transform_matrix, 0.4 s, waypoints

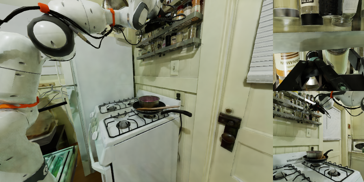R 811 135 645, 92 35 -17, -36 93 0, 50. Camera 304 -420 327, 39 90 -21, 91 -41 -5
matrix: -0.156 -0.357 0.921 0.811 -0.059 0.934 0.353 0.135 -0.986 0.001 -0.167 0.645; gripper: 0.050

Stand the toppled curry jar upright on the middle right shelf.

matrix: -0.167 -0.371 0.914 0.819 -0.070 0.929 0.364 0.147 -0.983 -0.003 -0.181 0.654; gripper: 0.051
